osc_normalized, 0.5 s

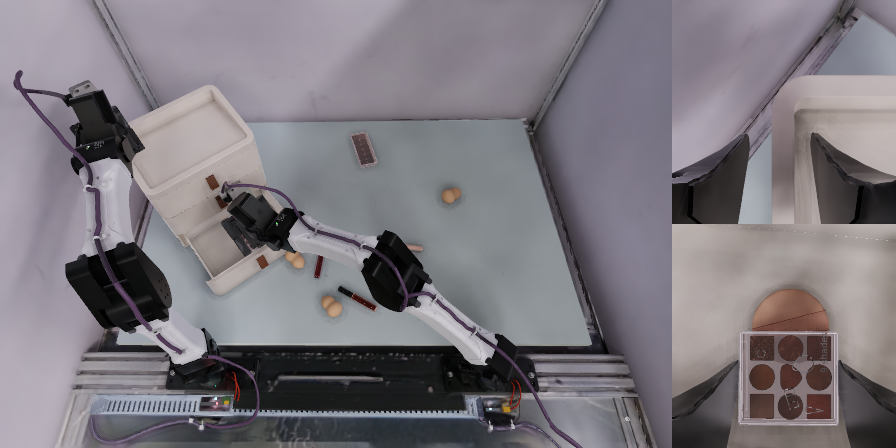R 341 248 38, 53 50 -68, 69 -73 -1, 69. L 429 517 272, 68 53 -51, 62 -78 1, 45. Camera -175 7 949, 51 3 -86, 1 -100 -2

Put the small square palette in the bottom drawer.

[0.016, 0.011, -0.037, -0.005, 0.007, 0.000, -0.47, 0.000, 0.000, 0.000, 0.000, 0.000, 0.000, -0.05]
